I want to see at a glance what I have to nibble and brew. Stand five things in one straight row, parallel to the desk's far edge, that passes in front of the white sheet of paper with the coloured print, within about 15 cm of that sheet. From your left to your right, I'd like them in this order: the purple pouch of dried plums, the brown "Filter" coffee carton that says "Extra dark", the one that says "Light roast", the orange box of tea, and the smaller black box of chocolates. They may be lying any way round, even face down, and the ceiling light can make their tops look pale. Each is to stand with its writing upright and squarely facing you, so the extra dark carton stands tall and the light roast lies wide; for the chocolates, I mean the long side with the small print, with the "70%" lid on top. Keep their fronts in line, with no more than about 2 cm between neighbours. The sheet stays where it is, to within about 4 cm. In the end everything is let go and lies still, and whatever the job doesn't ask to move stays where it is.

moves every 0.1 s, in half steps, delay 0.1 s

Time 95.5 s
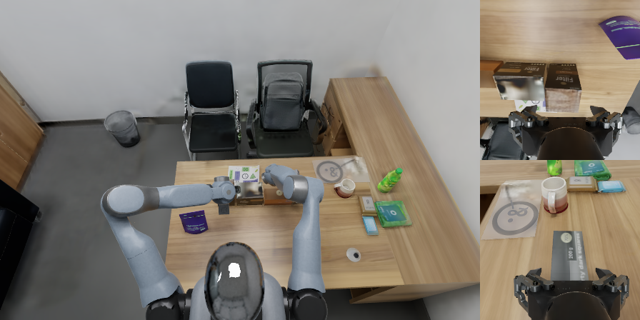C555 R587827417560580506504504400103e557699355 L481788403497586551400500495103e410680336

hold
R492488500
R484478499
R467446498
R457422495
R466402500
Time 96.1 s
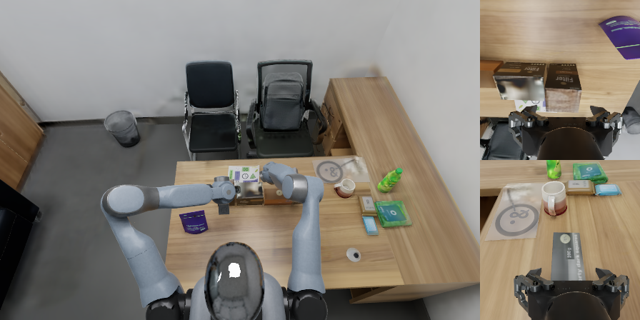C555 R583820416560580505504504400103e556694353 L481788403497586551400500495103e410680336

R484396499e507434469
R490396499e512438466
R488400498
R492426500
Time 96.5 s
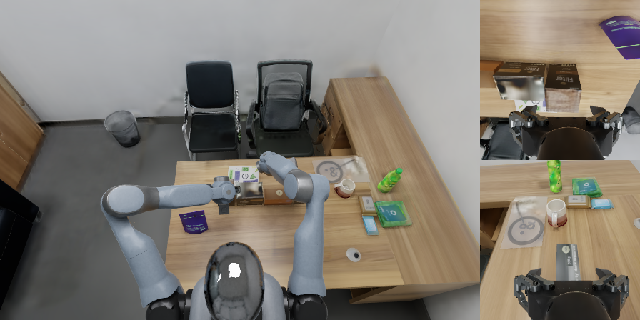C555 R580799416560580505503504400103e555681347 L481788403497586551400500495103e410680336

R495452503
R499482498e512494495
R499494498e513502500
R497502495
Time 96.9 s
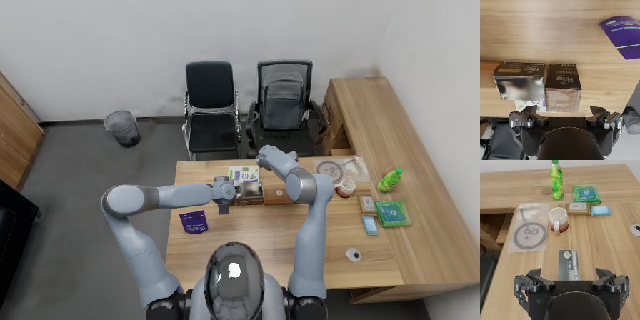C555 R579790417560579506504505400103e556676344 L481788403497586551400500495103e410680336

R499502498
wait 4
L501500502e500500500
L507496511504504499500e501498498
L516492522509510497500e503494497
L524488530511516497500e504490495
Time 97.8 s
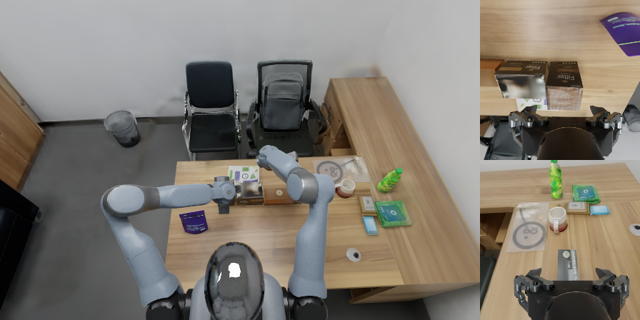C555 R579790416560580506504505400103e556676344 L482787405499585553400501497103e410680336

L531482535513522498500e506488495
L538476541514526496500e506486494
L540474539516530496500e507484492
L545472539517534499500e509482490
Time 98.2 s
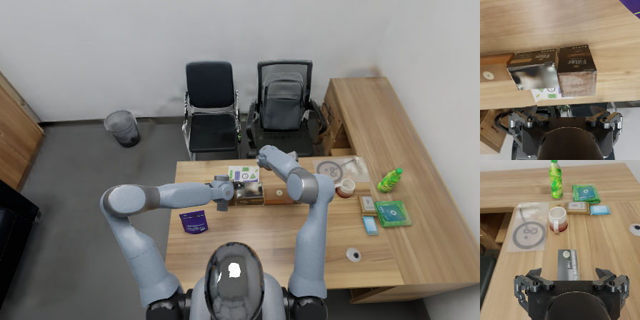C555 R579790416560580506504504400103e556676344 L490784413512579560401503515103e411677335

L548476529515538500500e511482491
L546478520512542502500e512480489
L541482510511544505500e512478487
L534488498508544509500e512478487
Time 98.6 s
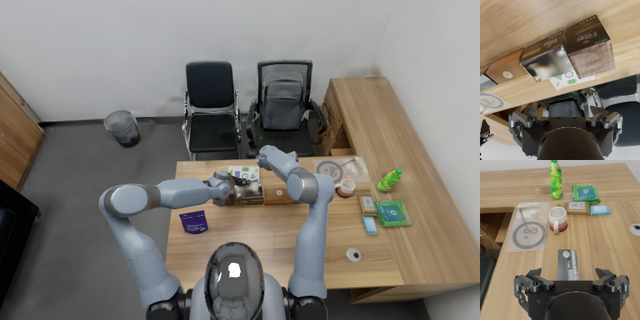C555 R579790416560580506504504400103e556676344 L501779417530573562411500545103e414674333

L526498485505546512500e513478485
L512506474502548515500e513476485
L496516465497546518500e515476484
L477522459494542521500e515476484
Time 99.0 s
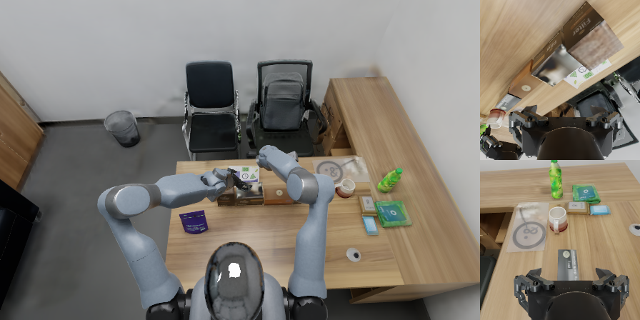C555 R579790416560580506504504400103e556676344 L506779413544575549433491573103e416669330

L460528454490540526500e515478484
L442530449485536529500e515478484
L426526448482532530500e513478483
L411522450482528532500e514478481
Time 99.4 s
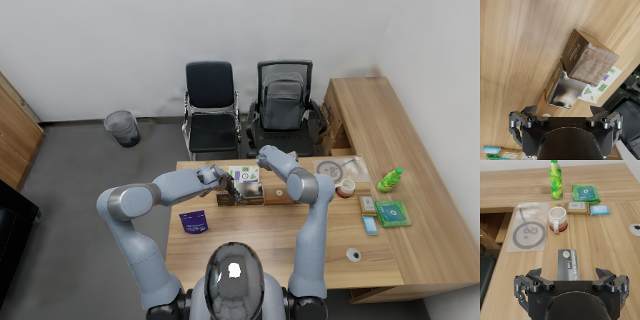C555 R579790416560580506504504400103e556676344 L497786401540587528460489591103e420665327

L400518451482524532500e514480481
L393512453480518532500e513480483
L390504456479512533500e512482483
L391494458480510532500e511484485
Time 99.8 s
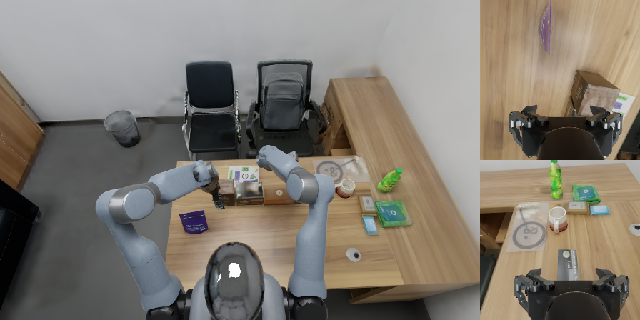C555 R579790416560580506504504400103e556676344 L476790390521597509478496597103e422661323

L398488463483506528500e511484485
L404484466484502526500e508486486
L418482469485500523500e508488488
L430480476488500519500e507490490
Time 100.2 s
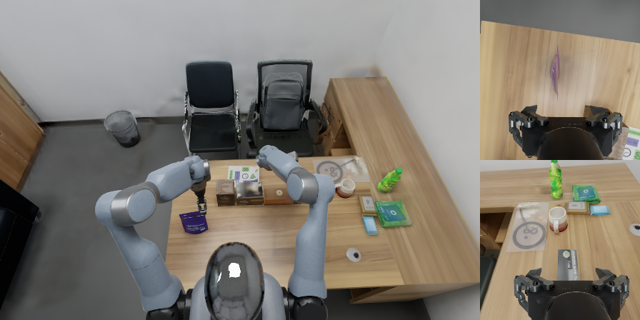C555 R579790416560580506504504400103e556676344 L455788381500600494482506598103e424658320

L443482481491500516500e505492491
L460486486495498511500e504494493
L478490491496498507500e504496495
L490496497e501498498
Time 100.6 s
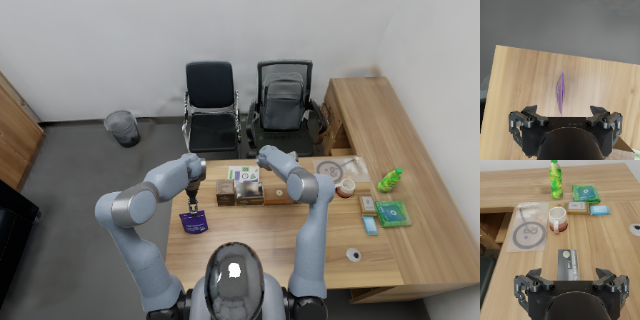C555 R579790416560580506504504400103e556676344 L445785377490599488481510598103e425656319

hold
hold
hold
hold
L499510498500500500460
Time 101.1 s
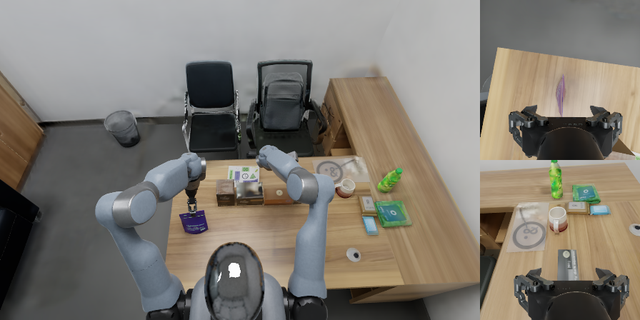C555 R579790416560580506504504400103e556676344 L444784377489599488481510598103e425656319

L497520495500500500460
L499528491501500498467
L499530491501500498486
L497530491498500499495
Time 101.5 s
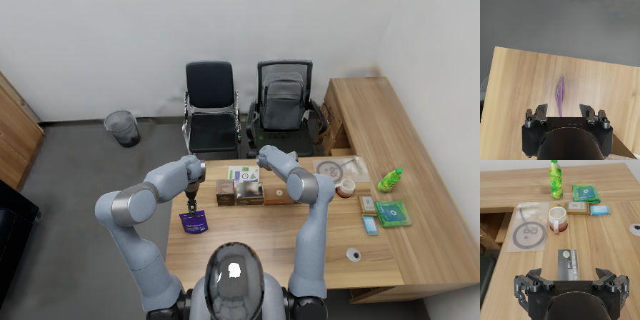C555 R579790416560580506504504400103e556676344 L444788377490599489481509598063e424658320

L497532491
L498528493
L498526493
L496528493
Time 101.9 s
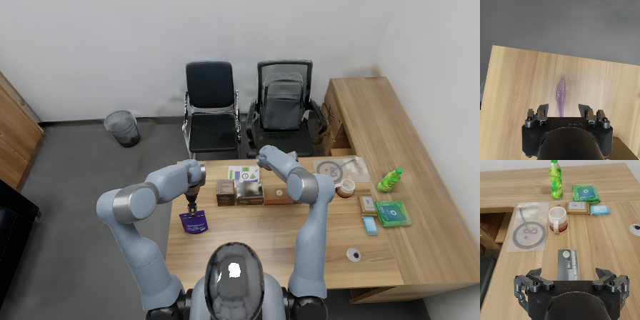C555 R579790416560580506504504400103e556676344 L443794376490599488481510598060e423660323

L496530493
L496532493
L495524494
L496524493
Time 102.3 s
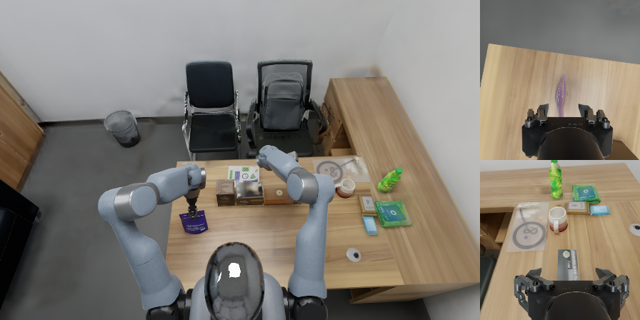C555 R579790416560580506504504400103e556676344 L443799375490599488481510598060e423662325

L495528494
L496528493
L498520493
L499514496
